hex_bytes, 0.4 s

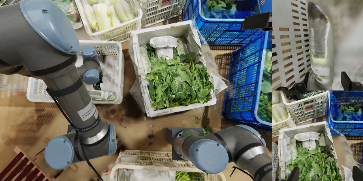R 315 337 225, -1 88 47, 100 1 0, 87. L -264 955 188, -4 92 -39, 10 39 92, 55. Camera 1129, -1 99 16, 100 1 0

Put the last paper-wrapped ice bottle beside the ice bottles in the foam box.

8008008008008008000078D980AB327F48047FF013
